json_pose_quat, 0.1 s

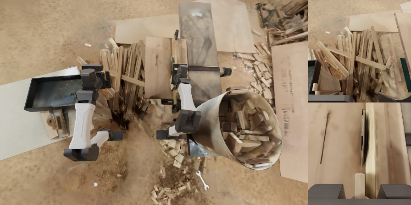R 406 -261 90, 57 0 -82, -1 -100 -1, 14. L 340 222 221, 73 -1 -68, 0 -100 1, 73. Camera 51 -23 972, 20 -9 -97, -2 -100 9
{"right": {"position": [0.406, -0.261, 0.090], "rotation": [0.002, -0.955, 0.004, -0.298], "gripper": 0.014}, "left": {"position": [0.340, 0.222, 0.221], "rotation": [0.004, 0.917, 0.003, 0.398], "gripper": 0.073}}

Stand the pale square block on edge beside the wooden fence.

{"right": {"position": [0.406, -0.261, 0.082], "rotation": [0.005, -0.957, 0.002, -0.290], "gripper": 0.000}}
